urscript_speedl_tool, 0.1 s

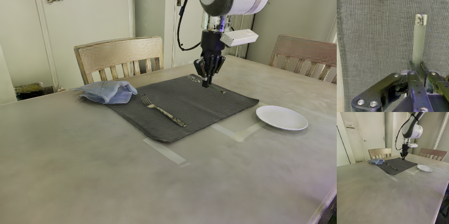R 140 272 711, -1 100 1, -74 0 -67, 11. Camera 330, 2 48 88, 100 -5 0

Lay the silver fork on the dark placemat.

speedl(in_tool([-0.045, -0.036, 0.060, -0.01, -0.02, 0.04]), a=5)
rq_move(255)
